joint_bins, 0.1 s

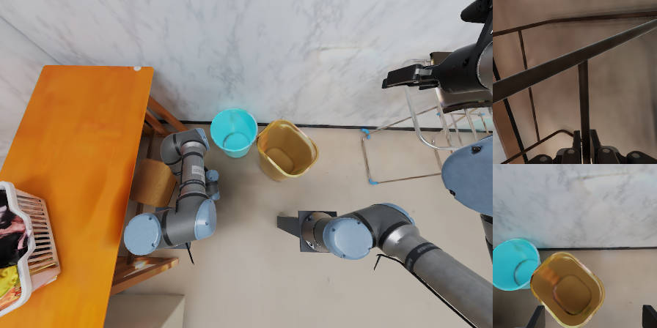R joints -73 -53 -113 -76 82 16, 371 -367 1166, 49 1 -87, -1 -100 -2, 87. L joints -75 -208 -95 41 133 28, 268 425 208, -8 69 -72, -21 -72 -66, 12. Camera 67 1 1514, 27 0 -96, 2 -100 0

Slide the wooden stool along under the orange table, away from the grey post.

128 128 128 128 128 128 254 128 130 129 125 128 127 1
